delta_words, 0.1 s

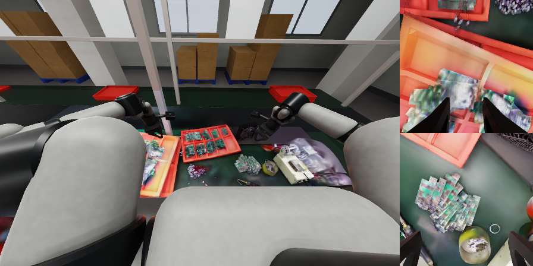R 334 449 415, -14 98 15, 76 1 65, 77. L -198 419 394, 19 98 5, 27 0 -96, 29. Base. Camera 669, 1 72 70, 100 -1 0

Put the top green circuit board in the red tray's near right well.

R left 3 down 5 away 1 tipaway 1 ccw 3 tipright 1 L right 0 tipaway 0 open 1 B500500500
